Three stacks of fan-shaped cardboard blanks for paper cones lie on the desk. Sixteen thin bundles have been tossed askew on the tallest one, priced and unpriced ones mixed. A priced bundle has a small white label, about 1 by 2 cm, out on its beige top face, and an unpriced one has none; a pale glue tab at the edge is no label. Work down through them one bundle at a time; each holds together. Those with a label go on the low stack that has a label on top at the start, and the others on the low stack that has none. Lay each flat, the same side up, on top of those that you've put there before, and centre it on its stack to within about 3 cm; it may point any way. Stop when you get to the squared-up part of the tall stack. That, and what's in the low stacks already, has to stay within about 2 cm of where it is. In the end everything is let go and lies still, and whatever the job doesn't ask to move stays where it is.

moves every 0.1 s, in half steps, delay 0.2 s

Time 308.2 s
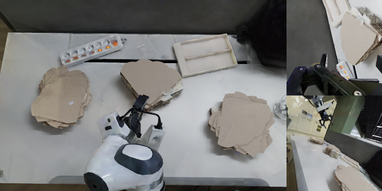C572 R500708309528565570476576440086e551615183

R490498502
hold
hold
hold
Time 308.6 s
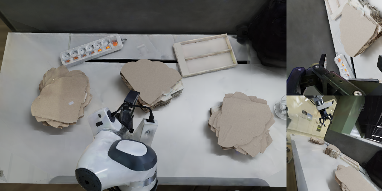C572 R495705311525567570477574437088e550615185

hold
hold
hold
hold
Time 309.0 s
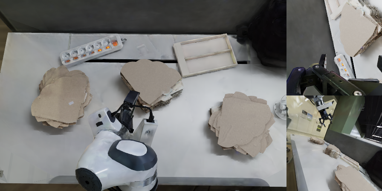C572 R495706311525567570477574437088e550615185

hold
hold
hold
hold
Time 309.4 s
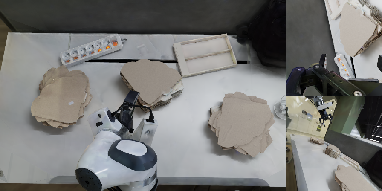C572 R495706311525567570477574437088e550615185

hold
hold
hold
hold
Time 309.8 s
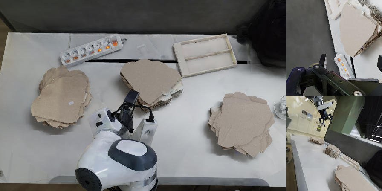C572 R495706311525567570477574437088e550615185

done
